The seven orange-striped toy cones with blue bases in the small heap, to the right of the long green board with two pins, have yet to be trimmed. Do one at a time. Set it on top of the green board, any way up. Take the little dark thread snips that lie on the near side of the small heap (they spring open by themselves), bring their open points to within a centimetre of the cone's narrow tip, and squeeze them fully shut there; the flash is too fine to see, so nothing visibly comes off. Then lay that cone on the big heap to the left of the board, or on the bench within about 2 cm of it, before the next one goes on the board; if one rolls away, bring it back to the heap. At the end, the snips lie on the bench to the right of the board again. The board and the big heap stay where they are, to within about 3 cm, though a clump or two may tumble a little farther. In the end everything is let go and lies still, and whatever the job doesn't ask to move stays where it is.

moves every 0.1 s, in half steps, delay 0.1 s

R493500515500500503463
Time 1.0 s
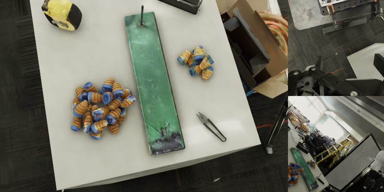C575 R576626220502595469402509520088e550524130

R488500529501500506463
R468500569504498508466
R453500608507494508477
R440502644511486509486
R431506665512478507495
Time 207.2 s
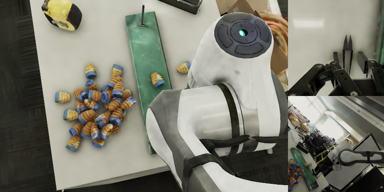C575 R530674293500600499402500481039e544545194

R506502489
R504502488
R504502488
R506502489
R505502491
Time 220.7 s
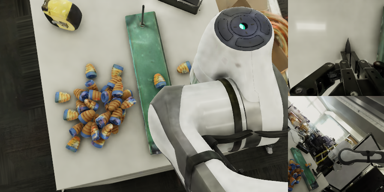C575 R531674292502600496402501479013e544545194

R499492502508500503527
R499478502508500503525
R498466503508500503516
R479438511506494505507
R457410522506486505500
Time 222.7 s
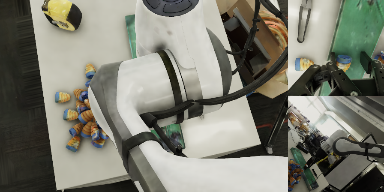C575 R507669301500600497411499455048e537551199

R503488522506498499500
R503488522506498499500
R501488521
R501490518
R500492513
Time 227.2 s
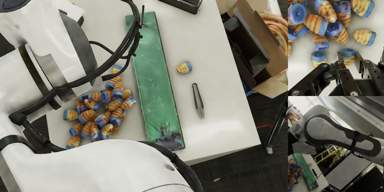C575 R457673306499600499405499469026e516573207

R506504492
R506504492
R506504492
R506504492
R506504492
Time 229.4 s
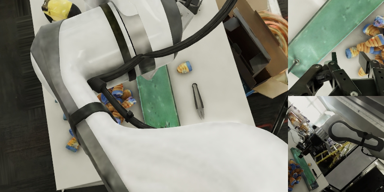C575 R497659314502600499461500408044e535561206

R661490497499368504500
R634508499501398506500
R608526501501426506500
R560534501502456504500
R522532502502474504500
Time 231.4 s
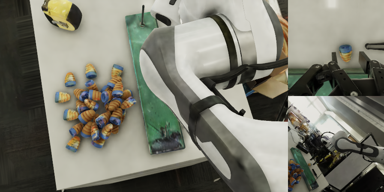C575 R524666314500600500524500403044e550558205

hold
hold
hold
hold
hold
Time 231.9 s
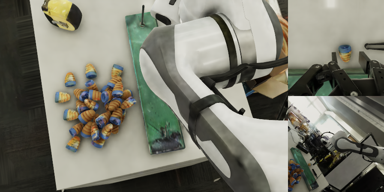C575 R524666314500600499524499403044e550558205

hold
R498512503500484500500
R497526508500468500500
R498540509500470500500
R501550508500480500500
R503542510503490500500
R503528510503494500500
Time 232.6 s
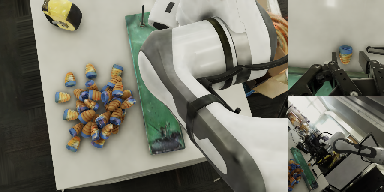C575 R523672313500600497536497407044e550560207

R503514512506496499500
R503506515506496499500
R503504515507498501500
R502504514506498499500
R503506512506498499461
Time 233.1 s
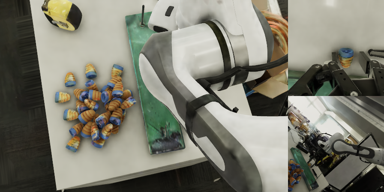C575 R523673313500600497536497407044e550562208

R503506512506498499461
R503506512506498499465
R501506511506498499475
R501506508504498501480
R502506504503500500480
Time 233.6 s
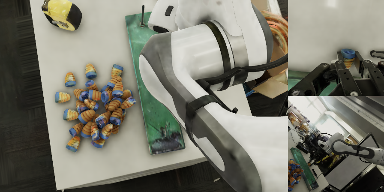C575 R523673315501600499537498407025e550562208

R502506501502500501480
R502506501
R503506500
R501506498
R501488498
R501472498
R490446490500536500490
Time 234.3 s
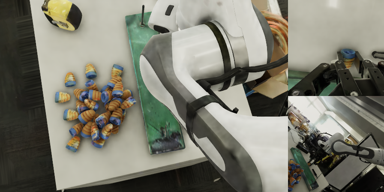C575 R524673315500600500537500407025e550562207

R479420481500574500490
R461414469497614500490
R449416455496638499490
R443434437494652498490
R442452429491654498490
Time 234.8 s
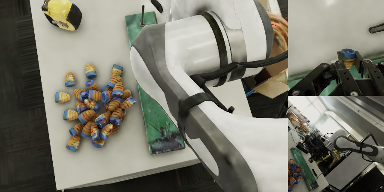C575 R517664316498600502477502403025e547558205

R461466433491616498490
R461480433494616498490
R459488432494622498490
R467504441496596499490
R474514452496560499490
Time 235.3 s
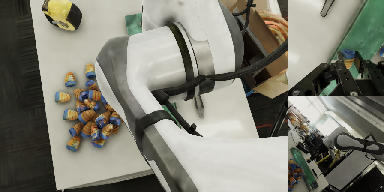C575 R509663310500600500421500439025e540554202

R489514463497532500490
R502512471497518500490
R505504478498514499490
R502500481498510499490
R498496483497508500490
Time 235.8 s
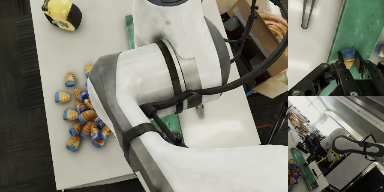C575 R507668306500600500412500453025e538553201

R496492482497508500490
R495492483497508500490
R495492483497508500490
R495492483497506500490
R495492483497506500490
R495492483
R495492483
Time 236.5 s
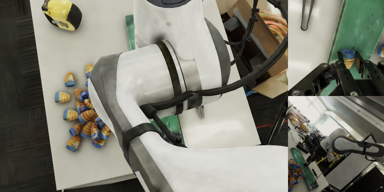C575 R507668306500600500411500455025e537553201

R498492483
R503492487
R506492492
R507492498
R506494499
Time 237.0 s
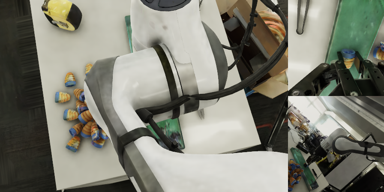C575 R506667304500600499410500456025e537552200

R503498500
hold
hold
hold
R500504503
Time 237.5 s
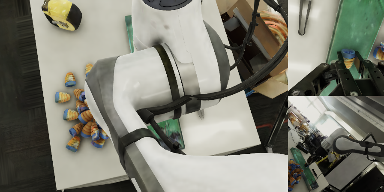C575 R506667304500600499410500456025e537552199

R500508503
R500506503500500500514
R500506503502500501513
R500490503502500501513
R502472504502500501506
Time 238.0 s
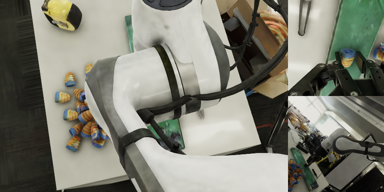C575 R506667304500600499410500456038e537551198

R533446488502508501500
R564422471500518500500
R609440446500530500500
R641466425500540500500
R628520425500536500500
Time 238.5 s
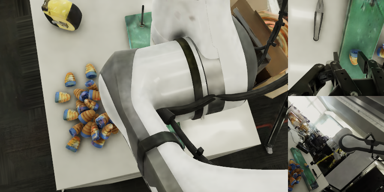C575 R519658300500600498406500466038e540546194

R599564436502530501500
R550576463504520501500
R514574483506512502500
R494558501507506501500
R489550511507502501500
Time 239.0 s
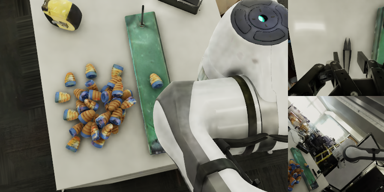C575 R533668290500600497402500479038e544542190

R489542517507502501500
R490540520507500501500
R491534521507500501500
R491528521
R491522521
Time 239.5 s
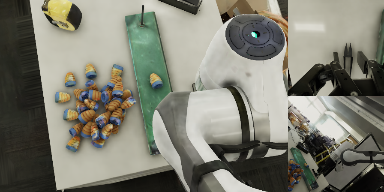C575 R532673289500600497402499479038e544543191

R494518521
R494516521
R494514521
R494514521
R492512519
R492512519
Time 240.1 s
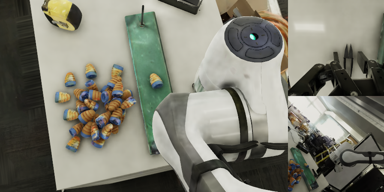C575 R532674290500600498402499479038e544543192

R495512516
R496508512
R498506509
R501506506
R501506506
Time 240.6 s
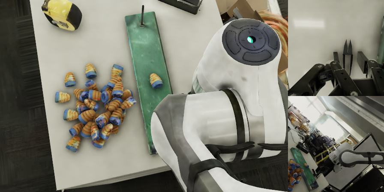C575 R531674291499600500402499479038e544544193

R502506504
R500502503498500499467
R500498500498500499467
R501498498498500499470
R499498494497500500480
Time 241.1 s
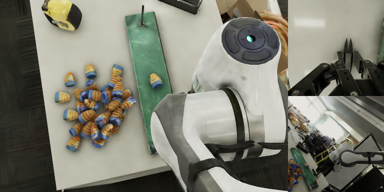C575 R532674292500600501402500479016e544544193

R499482494497500500489
R499468494497500500492
R482440514497500500492
R465410528497500500492
R431406558
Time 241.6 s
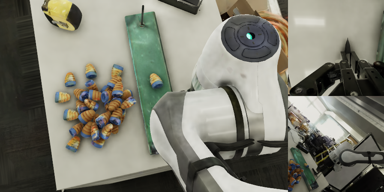C575 R531672294500600501402500479013e543544193

R406414581
R388440597
R382470611
R393494609493500499490
R407506605493500499490
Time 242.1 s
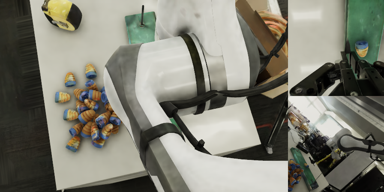C575 R510660310500600502402500479013e537552199

R436514582
R460514560
R485516532
R500516513
R505508497
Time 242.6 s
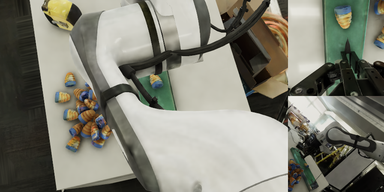C575 R501667321500600501402500479013e532565208

R507502491
R507494488
R507492488
R507492488
R507492488
R507492488
R507492488
R507492488
R507492488
R507492488
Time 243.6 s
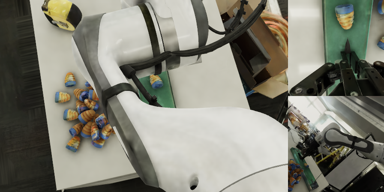C575 R502669321500600500402500479013e532567209

R504492488
R501492488
R499492492
R498492496
R498494499
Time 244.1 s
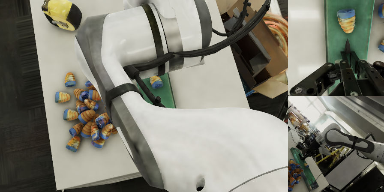C575 R502668319500600499402500479013e533566209

R499494502
hold
hold
hold
hold
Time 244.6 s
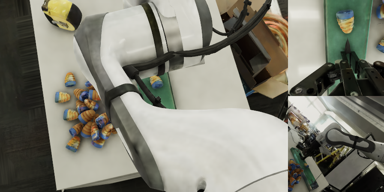C575 R502667319500600499402500479013e533565208

R501502498
R501504496
R502504491
R502504491
R502504494
R501506496
R500504500
R500504503
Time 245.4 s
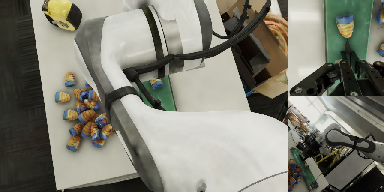C575 R503668317500600497402500479013e533565208

R499502504
R499502504
R501504506
R501502506
R501502506
R500502503
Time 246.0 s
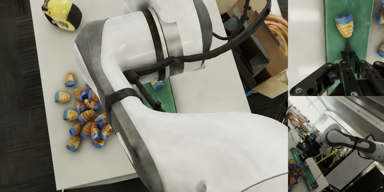C575 R502669317500600498402500479013e533564208

hold
hold
hold
hold
R502502501500500500514
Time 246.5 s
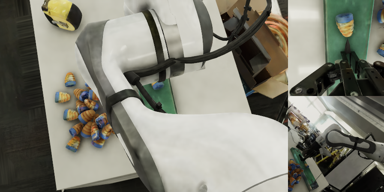C575 R502669317500600499402500479013e533564208

R500502503500500500505
R502502501500500500505
R499502502
hold
hold
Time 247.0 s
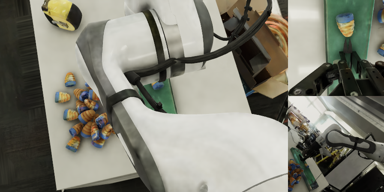C575 R503669317500600499402500479018e533564208

R499502502500500500487
R499504502500500500487
R499504502500500500490
R499504502500500500492
R499504502500500500492
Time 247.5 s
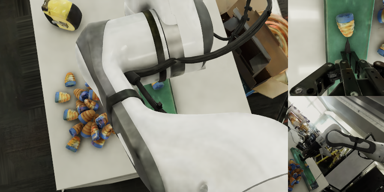C575 R503669317500600499402500479013e533563207

R499504502500500500492
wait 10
R499490502
R500478500
R521452486
R542428472
R581424446
R614428417
R634456394
R640482381
R608518392
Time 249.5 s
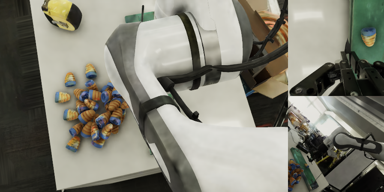C575 R521663310501600499402501480013e539554202

R575542409
R534540435
R508530458
R497512475
R496502486
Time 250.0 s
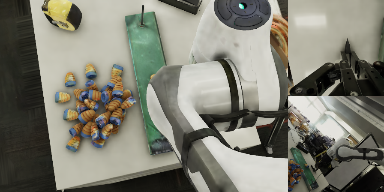C575 R531673300501600499402501481013e543549198

R496498492
R496500492
R497502490
R497504490
R497504490
R497504490
R497504490
R497504490
R497504490
R497504490
R497504490
R497504490
R498498496
R499492502
R500492500500498503527
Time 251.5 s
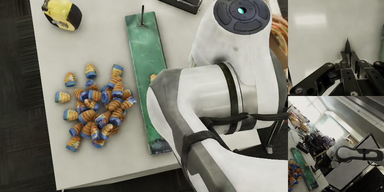C575 R531674300501600499402501481013e543549198

R500490500500498503527
R499478502500498503525
R497462500500498503515
R480430502500490503506
R462400503500484503500
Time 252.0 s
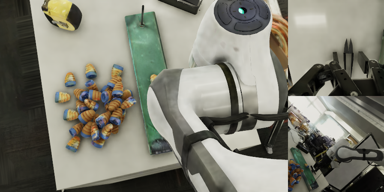C575 R531673301501600500402501480039e543549197

R419392505500472503509
R381398503498462503509
R373428499496462502506
R380460500496466499500
R426488500496476499500
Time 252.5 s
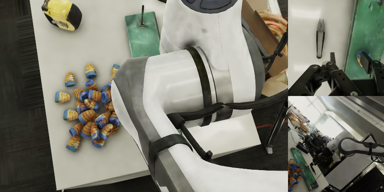C575 R511661303499600502407500464049e539547196

R465506503494484498500
R493514505494490498500
R507514508497494498500
R507512508
R507510508
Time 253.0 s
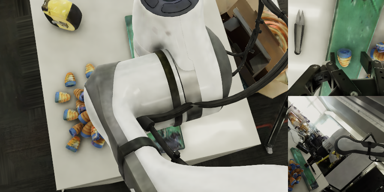C575 R506666302500600499409499459049e537550197

R505506509
R506502512
R506496512
R506492512
R504492511
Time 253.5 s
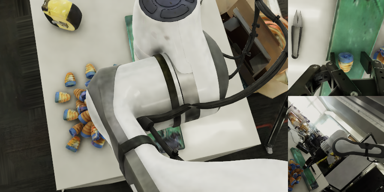C575 R506669302500600499409499459049e536551199

R504492511
R505492509
R505492509
R505492509
R505492509
R502492507
R499492504
R497492500
